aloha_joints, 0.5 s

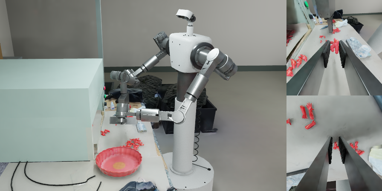R joints 146 -90 -132 -74 38 116 74, 434 -135 23, 0 0 -100, -48 -88 0, 13. L joints -127 -83 131 -61 -93 80 88, 488 78 94, -32 -84 -44, -93 37 -2, 18. Camera 953 1673 878, -33 -88 -34, -94 35 0
[-2.222, -1.448, 2.295, -1.071, -1.615, 1.391, 1.541, 0.19, 2.548, -1.565, -2.301, -1.288, 0.666, 2.023, 1.290, 0.14]

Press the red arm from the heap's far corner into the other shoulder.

[-2.222, -1.448, 2.295, -1.071, -1.615, 1.391, 1.541, 0.00, 2.528, -1.571, -2.280, -1.278, 0.628, 2.019, 1.261, 0.12]
